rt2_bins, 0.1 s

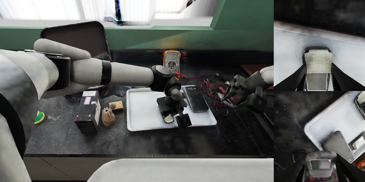R 382 -288 134, 5 32 -95, 47 83 31, 44. L 397 -79 28, 0 1 -100, -28 96 1, 37. Base. Camera 66 59 523, 69 -1 -72, 0 -100 1

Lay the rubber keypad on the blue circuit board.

0 128 128 128 128 128 128 145 127 126 128 127 128 127 155 128 128 128
